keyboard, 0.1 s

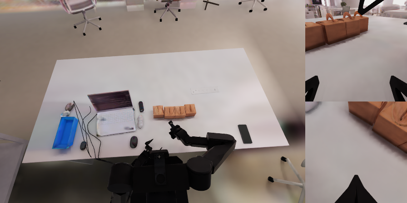R 132 1174 332, -34 82 46, 80 0 60, 0. L 11 1252 230, 68 10 72, 73 0 -69, 99. Camera 1311, -2 89 45, 100 2 0

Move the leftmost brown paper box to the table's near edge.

R> a2 r2 w10 e3 z40
